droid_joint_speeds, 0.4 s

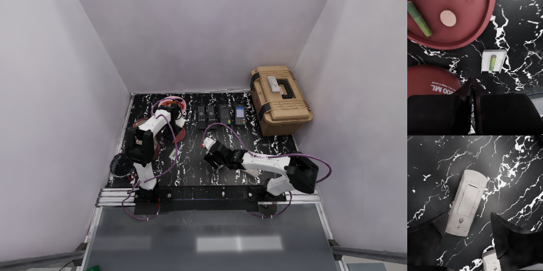R joints 61 80 43 -14 16 1, 199 -39 63, 53 38 -76, 76 -62 22, 68. L joints -17 108 83 -68 -1 15, 291 228 71, -4 2 -100, -52 -85 0, 0. Camera -179 32 952, 50 0 -86, -1 -100 0

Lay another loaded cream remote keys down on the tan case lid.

[0.11, -0.12, -0.39, 0.59, 0.32, 0.49, 0.26, 0.00, 0.00, 0.00, 0.00, 0.00, 0.00, 1.00]
